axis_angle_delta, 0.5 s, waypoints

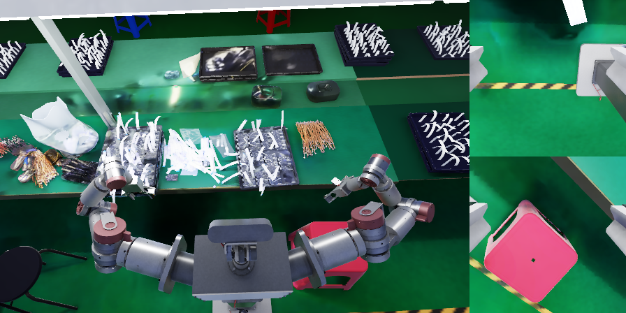R 317 -460 167, 31 3 -95, 63 -76 18, 82. L 322 460 167, 2 -1 -100, 0 -100 1, 83. Camera -189 8 1344, 52 0 -85, -4 -100 -2

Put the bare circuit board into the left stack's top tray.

left position: 0.4 -1.0 -0.4; rotation: -0.14 0.25 -0.96 4.5
